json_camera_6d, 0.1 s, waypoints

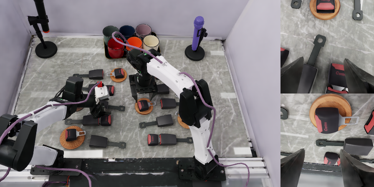R 13 18 978, -8 48 88, 98 -12 16, 62. L -144 51 957, 84 5 53, 24 85 -46, 69. Camera 963, 6 -49 -87
{"right": {"position": [0.013, 0.018, 0.978], "rotation": [-0.178, -0.871, 0.458, 0.981, -0.119, 0.155], "gripper": 0.062}, "left": {"position": [-0.144, 0.051, 0.957], "rotation": [0.477, -0.517, -0.710, 0.242, 0.854, -0.460], "gripper": 0.069}}

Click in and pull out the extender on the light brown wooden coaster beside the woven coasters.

{"right": {"position": [0.016, 0.023, 0.986], "rotation": [-0.765, -0.586, 0.268, 0.641, -0.648, 0.411], "gripper": 0.061}, "left": {"position": [-0.144, 0.050, 0.957], "rotation": [0.477, -0.520, -0.709, 0.239, 0.853, -0.464], "gripper": 0.069}}
